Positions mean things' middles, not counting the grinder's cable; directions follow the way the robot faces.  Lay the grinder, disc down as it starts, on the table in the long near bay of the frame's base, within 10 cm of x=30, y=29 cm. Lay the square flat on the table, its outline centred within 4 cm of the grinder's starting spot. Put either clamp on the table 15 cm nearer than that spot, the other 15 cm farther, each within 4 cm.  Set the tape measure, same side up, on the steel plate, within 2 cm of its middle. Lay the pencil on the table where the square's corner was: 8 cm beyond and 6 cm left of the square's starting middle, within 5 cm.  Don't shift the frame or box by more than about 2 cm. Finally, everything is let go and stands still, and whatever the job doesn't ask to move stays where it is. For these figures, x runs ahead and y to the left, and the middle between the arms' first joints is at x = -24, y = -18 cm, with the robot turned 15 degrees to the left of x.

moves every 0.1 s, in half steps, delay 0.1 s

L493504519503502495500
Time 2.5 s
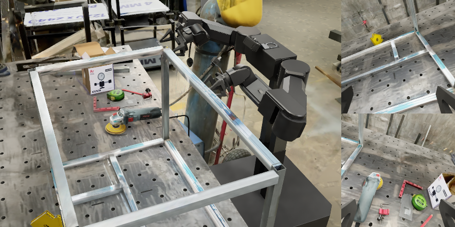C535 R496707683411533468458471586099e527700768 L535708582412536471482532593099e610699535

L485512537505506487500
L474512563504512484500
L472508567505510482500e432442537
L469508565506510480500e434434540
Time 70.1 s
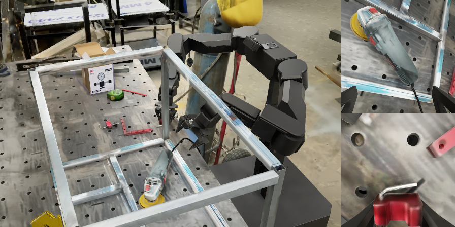C535 R497794648491597476409502541047e511719731 L517746554438578494444461573089e614716533

R496522494
R496514495
R496510495
R495506497
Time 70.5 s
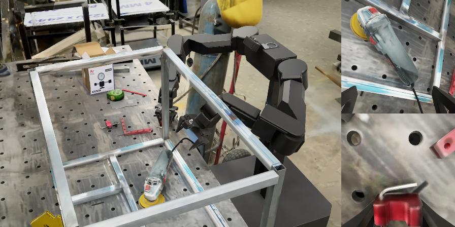C535 R497796648491597476409502540047e510720731 L517746554438578494444461573089e614716533

R495506497
R496506495
R496506495
R497504496
hold
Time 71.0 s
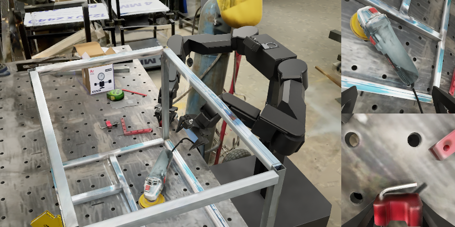C535 R497796647491597476408501540047e510720730 L517746554438578494444461573089e614716533

hold
hold
hold
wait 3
R500500500500500500525
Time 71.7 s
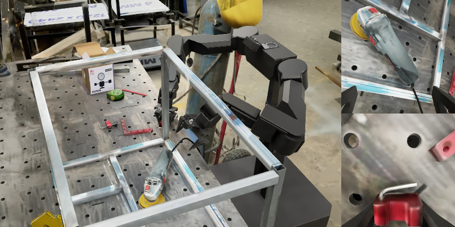C535 R496796647490597477408501540047e510720730 L517746554438578494444461573089e614716533

R500500500500500500525
R500500500500500500523
R500500500500500500505
hold
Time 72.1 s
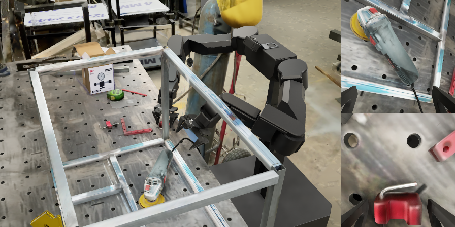C535 R496796647490597477408501540071e510720730 L517746554438578494444461573089e614716533

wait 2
R502478501
R501456503
R493424519496510503500
R486396531493518505500
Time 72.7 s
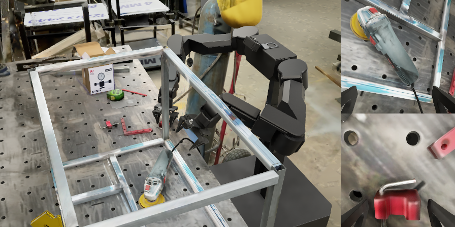C535 R496792648489597479410499543071e511718732 L517746554438578494444461573089e614716533

R481420555493526505500
R478458565494530508500
R494488546496520503500
R496494547496520503463
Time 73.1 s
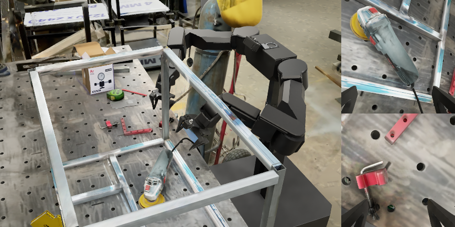C535 R490781660480596479420496560071e513713742 L517746554438578494444461573089e614716533

R486496558495528504463
R493496548495520502477
R486496554495524502500
R484494557495530504500
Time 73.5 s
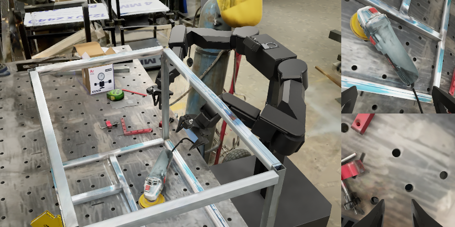C535 R486781669473594481432495573032e515713749 L517746554438578494444461573089e614716533

R491494545496522503500
R490496551496522503500
R482494556495530506500
R491496549496522503500
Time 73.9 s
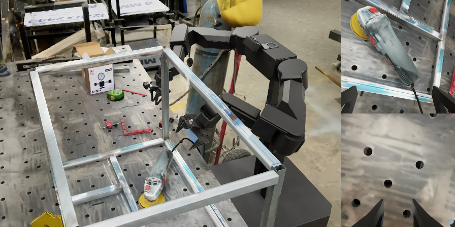C535 R482781680465593486448493585032e518714754 L517746554438578494444461573089e614716533

R490498551496522503500
R482494556493530505500
R491496549495524502500
R488498554497524501500
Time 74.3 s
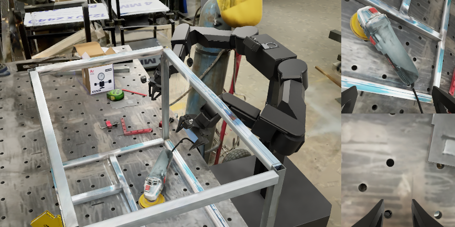C535 R478781691460591491465493593032e521716760 L517746554438578494444461573089e614716533

R482496556495530504500
R487496547495524502500
R488498554495524502500
R477496562495532506500
